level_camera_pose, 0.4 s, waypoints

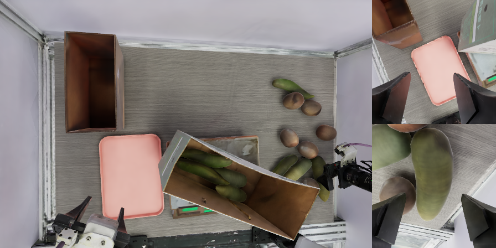R 701 783 -210, -9 99 12, 95 5 31, 83. L -86 471 -172, 29 64 72, 93 0 -38, 65. Camera 852, 17 99 -1, 99 -17 0
R675696197491599512595505531083 L479618207529564572593500462065

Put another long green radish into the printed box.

R676706198495599511596502527083 L479618207529564571593500462065
